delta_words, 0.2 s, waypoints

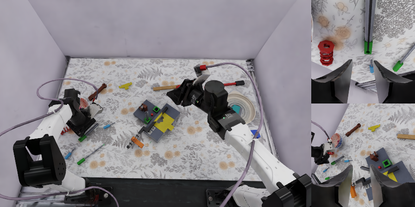R 65 632 374, -65 28 71, 71 55 43, 30. L -367 846 284, -4 100 4, 76 6 -65, 37. Camera 909, 0 89 46, 100 0 0

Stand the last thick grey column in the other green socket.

R down 3 away 1 tipaway 0 close 1 L right 2 down 3 near 7 tipnear 3 tipright 2 open 1
